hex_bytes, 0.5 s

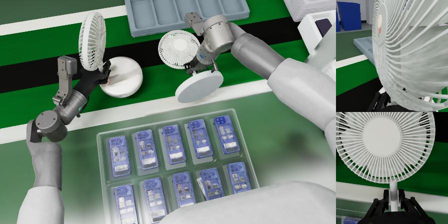R 86 795 481, -15 97 19, 93 8 36, 19. L -198 733 474, 44 14 89, 90 -16 -41, 19. Camera 887, 0 92 39, 100 0 0

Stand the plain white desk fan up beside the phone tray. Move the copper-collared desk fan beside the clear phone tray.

70798754F851C056B9FFF8447164DABE88A8774FFF
